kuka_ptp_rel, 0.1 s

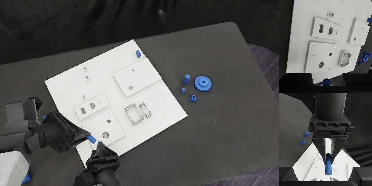R joints 61 103 46 40 39 -29, 323 69 94, 92 33 -23, 40 -67 63, 33. L joints -7 103 77 -40 30 -42, 366 95 107, 29 -54 -79, 38 -69 61, 12. Camera 159 -2 780, 40 -13 -91, -29 -96 1

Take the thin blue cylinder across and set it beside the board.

R: PTP_REL {A1 -3.72, A2 -1.04, A3 -0.42, A4 -0.42, A5 -6.46, A6 2.04}
R: GRIP(32.9)
L: PTP_REL {A1 -0.06, A2 0.34, A3 0.13, A4 -0.08, A5 -0.17, A6 -0.13}
L: GRIP(3.7)
